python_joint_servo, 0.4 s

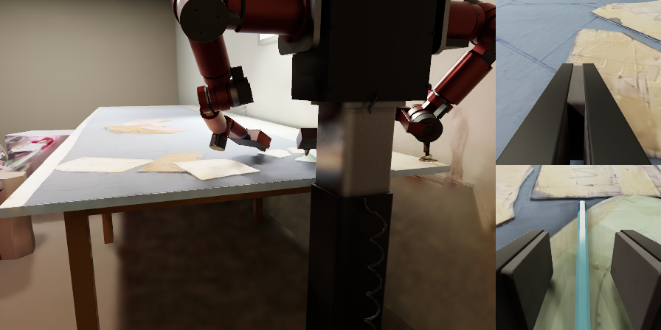R joints 118 -113 31 66 141 84 74, 428 -118 26, 79 -19 -59, -23 -97 0, 36. L joints -123 -111 99 -25 113 -27 -84, 586 27 24, 48 -73 -47, -84 -55 0, 0. Camera -811 572 273, 92 -32 -21, -32 -95 0
right.servo_j([2.063, -1.974, 0.548, 1.148, 2.457, 1.475, 1.298])
right.gripper.move(0.036)
left.servo_j([-2.147, -1.943, 1.728, -0.438, 1.975, -0.469, -1.474])
left.gripper.move(0.000)

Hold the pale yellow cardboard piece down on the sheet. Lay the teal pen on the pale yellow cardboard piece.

right.servo_j([2.074, -1.966, 0.527, 1.145, 2.480, 1.482, 1.315])
right.gripper.move(0.034)
left.servo_j([-2.161, -1.949, 1.708, -0.399, 1.940, -0.462, -1.417])
